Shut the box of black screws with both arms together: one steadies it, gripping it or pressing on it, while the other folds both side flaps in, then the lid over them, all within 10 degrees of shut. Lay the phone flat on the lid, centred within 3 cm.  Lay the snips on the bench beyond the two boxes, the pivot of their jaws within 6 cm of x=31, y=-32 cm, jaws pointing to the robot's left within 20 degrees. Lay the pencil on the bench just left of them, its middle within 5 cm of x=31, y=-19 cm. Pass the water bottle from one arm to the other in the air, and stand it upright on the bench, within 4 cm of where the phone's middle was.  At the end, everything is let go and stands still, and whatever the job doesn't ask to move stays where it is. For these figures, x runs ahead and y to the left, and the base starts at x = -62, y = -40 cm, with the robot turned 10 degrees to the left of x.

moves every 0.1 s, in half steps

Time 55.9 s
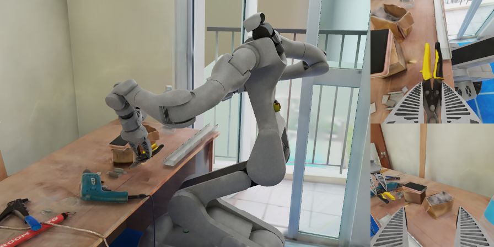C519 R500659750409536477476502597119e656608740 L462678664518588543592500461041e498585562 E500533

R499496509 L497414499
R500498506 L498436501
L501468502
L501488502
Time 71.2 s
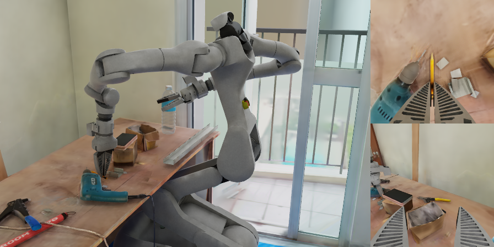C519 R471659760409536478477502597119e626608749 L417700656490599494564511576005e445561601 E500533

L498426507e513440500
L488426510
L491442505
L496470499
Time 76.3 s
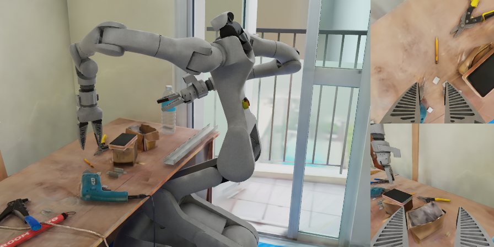C519 R471659760409536478477502597119e626608749 L404673672497600502583502556063e446543619 E500533

L510450465503500501508
L506474479
L501488491e508482500
L502496499e506486506
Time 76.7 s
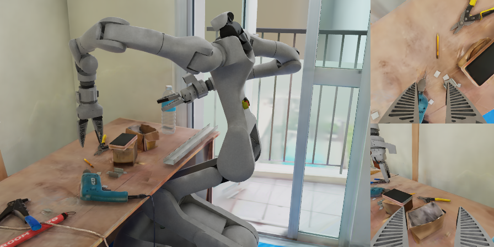C519 R471659760409536478477502597119e626608749 L406669667497600502582501557068e448539614 E500533

L496492508
L500494506
L499496504
hold
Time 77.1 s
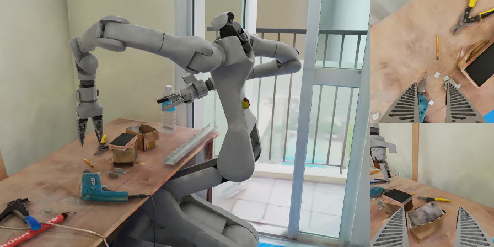C519 R471659760409536478477502597119e626608749 L406669668496600502583502556068e449538614 E500533

hold
hold
hold
hold
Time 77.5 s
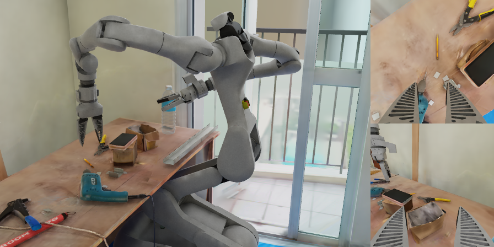C519 R471659760409536478477502597119e626608749 L406669668496600503583501556068e449538614 E500533

hold
hold
hold
hold
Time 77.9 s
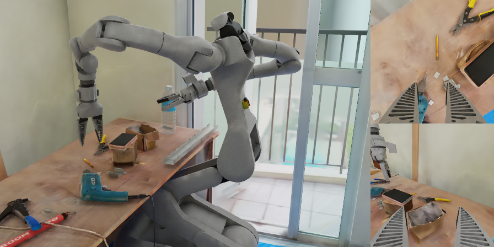C519 R471659760409536478477502597119e626608749 L406669668497600503583501556068e449538614 E500533

hold
hold
hold
hold
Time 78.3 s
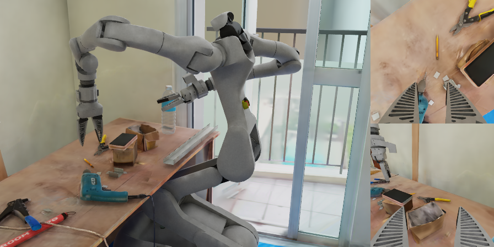C519 R471659760409536478477502597119e626608749 L406669668497600503583501556068e449538614 E500533

done
